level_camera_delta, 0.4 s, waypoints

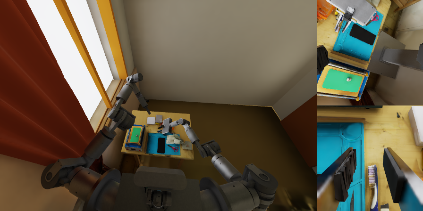R 15 1205 696, -69 71 11, 10 -6 99, 29. L -83 859 683, 43 85 -31, 29 -46 -84, 96. Camera 1277, 1 76 65, 100 -1 0

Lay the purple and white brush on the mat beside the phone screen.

R516506506501497502501 L500500500500500500501
